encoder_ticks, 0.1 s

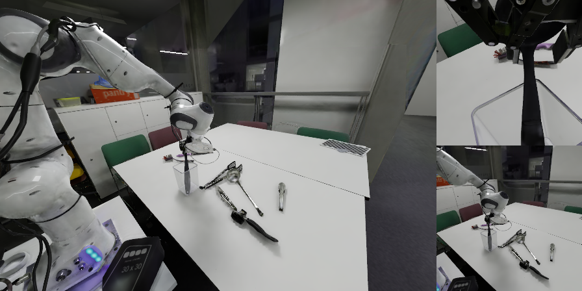R joints -11 6 4 -129 44 122 -98, 514 61 216, 1 59 -81, 89 -38 -26, 45. Camera 107 -589 586, 65 64 -41, 68 -73 -6
1926,2119,2088,575,2552,3438,935,45

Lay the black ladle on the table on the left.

1929,2119,2092,571,2553,3440,921,45
